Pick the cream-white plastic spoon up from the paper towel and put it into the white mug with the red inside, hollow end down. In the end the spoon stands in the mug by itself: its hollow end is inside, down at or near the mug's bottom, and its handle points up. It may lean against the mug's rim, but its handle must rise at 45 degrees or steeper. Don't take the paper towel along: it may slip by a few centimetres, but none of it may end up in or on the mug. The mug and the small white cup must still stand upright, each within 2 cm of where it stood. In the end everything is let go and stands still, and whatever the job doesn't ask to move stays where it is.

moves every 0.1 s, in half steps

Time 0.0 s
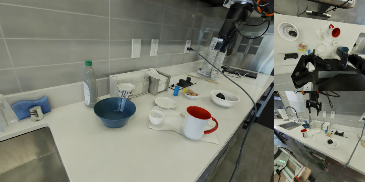C527 R587519389482598496430484431089e642441280

R498530490503498501460
R496558478508496504460
R493604464513490506460
R493634447518486508460
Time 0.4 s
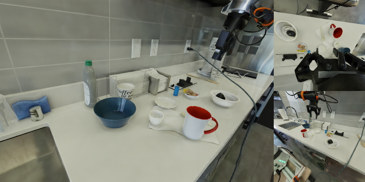C527 R586529388481598499431486429060e643441279

R494652436521484511461
R496656431524482513471
R497656435526480514481
R495654440527480516491
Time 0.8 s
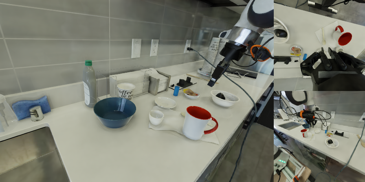C527 R585554381477597508437491423026e645441278

R494654449528480518500
R495656457527480516500
R500644472524482513500
R505632485522484507500
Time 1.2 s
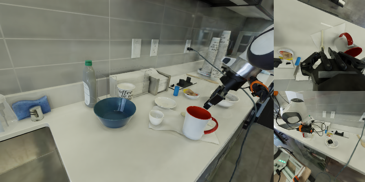C527 R583577373466593517445495417026e647442288

R508602499516488503500
R507580508513492500500e499522630
R505552509508494499500e501518591
R505532507504496499500e501514555
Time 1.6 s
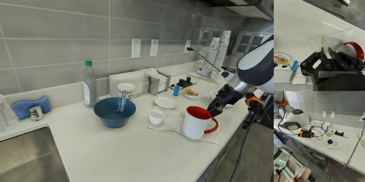C527 R584588372465592520448499415026e646443305

R503512509
R503500514
R504496518
R504496518
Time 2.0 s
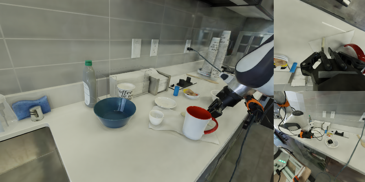C527 R584589372466592519448498415026e646444307

R502494516
R500496513
R500496506
hold
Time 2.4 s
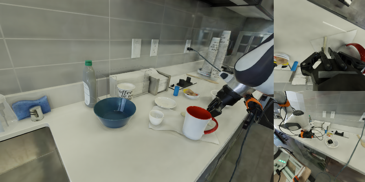C527 R584589374466592520449500414026e646444307

hold
hold
R500506500
R501512502
R501514502
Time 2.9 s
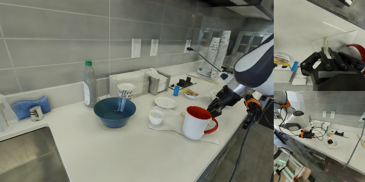C527 R585590374466592521449500414026e646445309

R498516501
R496516501
R494516502
R492512503
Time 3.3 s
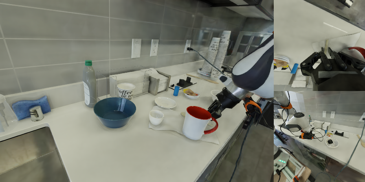C527 R586593374467592521448501414026e645446312

R490510502
R490508502
R489508500
R489508500500500506500
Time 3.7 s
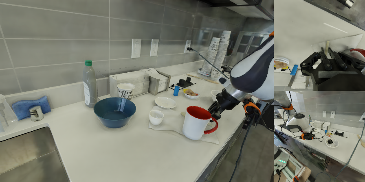C527 R586594374468592521448502414026e645446315

R487508500500500506500
R500500500500500500500
R500500500
hold
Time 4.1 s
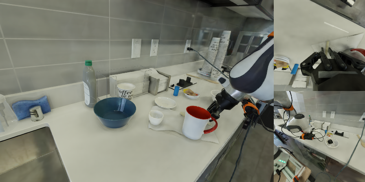C527 R585594375467592522448502415026e645447316

hold
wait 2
R501500497500500500474
R501500497500500500474
R501500497500500500477
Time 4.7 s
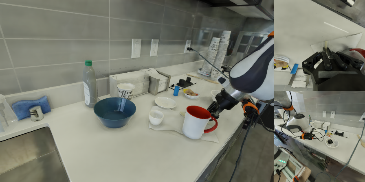C527 R585594375468592522448503414012e645447316

R504500499500500500487
R503500497500500500489
R501500497500500500489
R499502496500500500489
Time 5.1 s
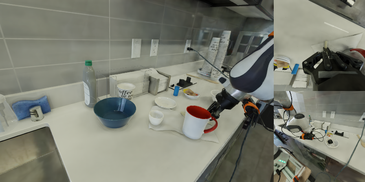C527 R586594376468592522448502415011e645447315

R497502497
R497502497
R497502497
R497500497
R497480497
R499460496
R504464499
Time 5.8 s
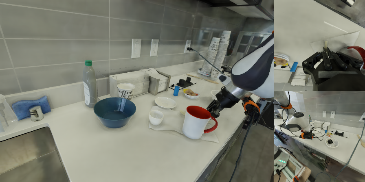C527 R584591375466592522450503414011e645446312

R511480502
R511494502
R504500501
hold
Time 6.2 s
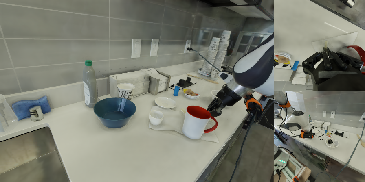C527 R586589375468592523450504414011e645444308

hold
hold
hold
hold
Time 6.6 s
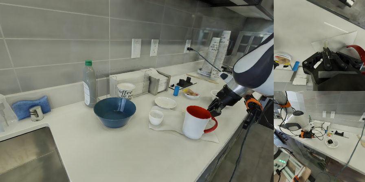C527 R586590375468592522448503414011e644444308

hold
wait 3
R500474500496500495490
R499450498495500491490
R501412491487500477490e451470337
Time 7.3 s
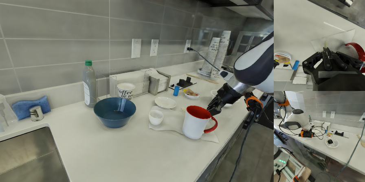C527 R584586375467592521448501415011e643443303

R504384482478500463490e454476306
R508364469473502450490e463486301
R516346458469502439490e472496308
R529364464475504443490e481500337
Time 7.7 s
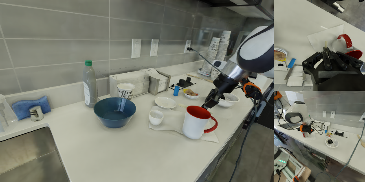C527 R579576371475596509451496413011e640440289

R539356460477506436490e484504359
R538358458480508435490e487506394
R520374456481506441490
R501396457481504449490
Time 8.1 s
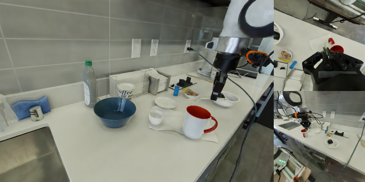C527 R582557363505600496449499414011e637441275

R492420460478504453490
R486436467478502453490
R478454476476502453490
R472468481476500451490
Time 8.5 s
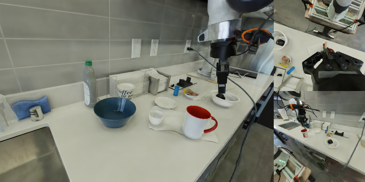C527 R580547355527595483447500415011e632440278

R466484489474500452490
R462494495474500452490
R458508503474500452490
R457518510473500450490
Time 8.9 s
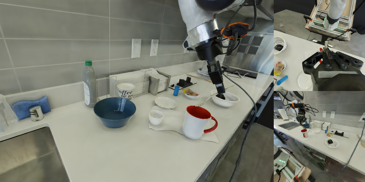C527 R577545350544585472447499415011e622440290

R458544513477500455490
R461566514482500462490
R469584515490500474490
R480592514496500482490
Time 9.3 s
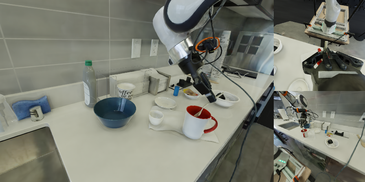C527 R571555349559571461446498416011e608445308

R488566513500498489490
R491558516504498494490
R490554519508496497490
R490548519508496499490
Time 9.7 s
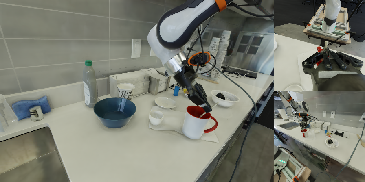C527 R571564349561568459446498416011e603449314

R491544516508496499490
R495534515508496499490
R495526515508496499490
R497518514510496498514
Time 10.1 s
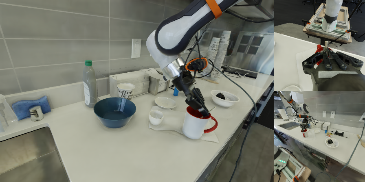C527 R570568349561567459446498416011e602450316

R497512514510496498513
R497510514509496501513
R497508514509496501500
R498508513508496499500
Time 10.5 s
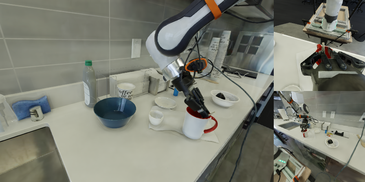C527 R570569350561568459446498416024e602450316

R498508513508498499500
R500506511506498500500
R500506506
R501504504
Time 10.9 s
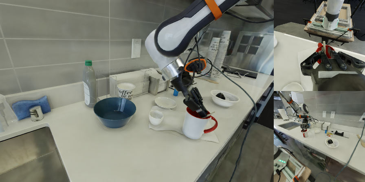C527 R569569351562569462447501415024e601450316

R503502501
R504502501
R495478504
R486456509
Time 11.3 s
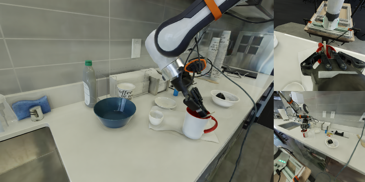C527 R569569352562569462447501415024e601450316

R470418517
R459384521
R459380521
R461388516
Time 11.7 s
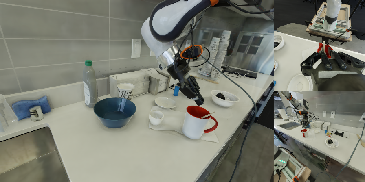C527 R564557355562570464447503415024e601450315

R477422506
R487454498
R495474493494500500500
R498482490494500500500
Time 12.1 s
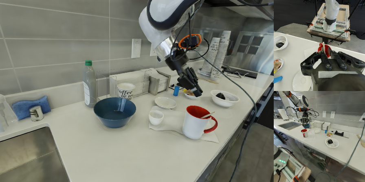C527 R562552357562570464447504415024e601450314

R500484489494500500500
R500484489494500500500
R497484492494500500500
R495488493
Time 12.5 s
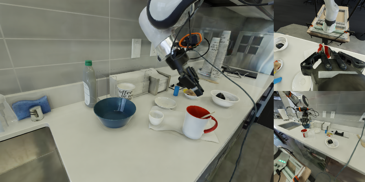C527 R563550356562569463447503415024e601450314

R496492495
R497498497
hold
hold
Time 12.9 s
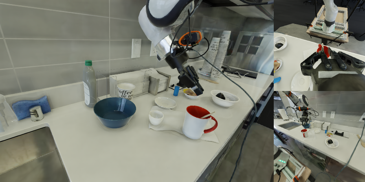C527 R562549356562569462447502415024e601450314

hold
hold
hold
hold
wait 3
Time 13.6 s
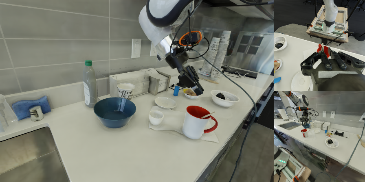C527 R562549356562569462447501415024e601450314

hold
hold
hold
hold
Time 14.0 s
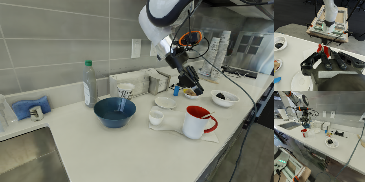C527 R562549356562569462447501415024e601450314

hold
hold
hold
hold
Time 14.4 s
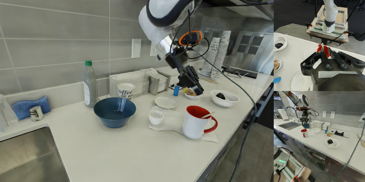C527 R562549356562569462447501415024e601450314

done
